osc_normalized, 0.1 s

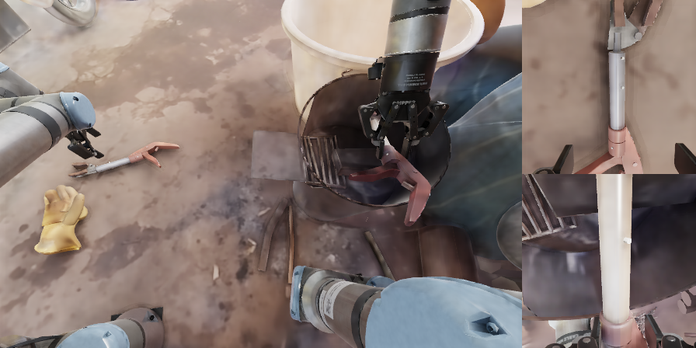R 269 -308 411, -62 -4 -78, -25 -94 25, 42. L 559 421 125, 6 -21 -98, 97 25 0, 88. Camera 77 0 752, 45 -12 -88, -15 -99 6

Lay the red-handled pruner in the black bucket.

[-0.001, -0.002, -0.012, 0.000, 0.000, 0.000, 0.95, 0.000, 0.000, 0.000, 0.000, 0.000, 0.000, -0.99]
